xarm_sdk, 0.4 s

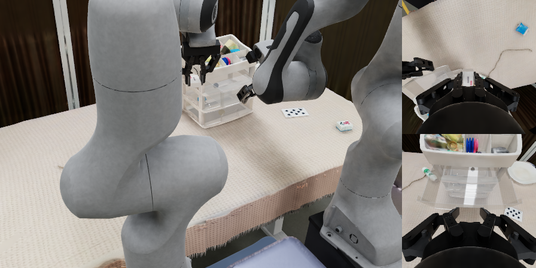R 443 -213 143, 58 6 -81, 13 -99 2, 57. L 452 -25 240, 19 -4 -98, 23 97 0, 28. Camera -454 363 734, 75 -34 -57, -41 -91 0
right.set_servo_cartesian([442.7, -212.6, 142.9, 178.4, -35.6, 8.6])
right.set_gripper_position(572)
left.set_servo_cartesian([452.0, -25.3, 239.8, 179.9, 10.9, 166.6])
left.set_gripper_position(282)

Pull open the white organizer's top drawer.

right.set_servo_cartesian([430.7, -212.0, 141.6, 179.6, -34.3, 8.4])
right.set_gripper_position(577)
left.set_gripper_position(5)
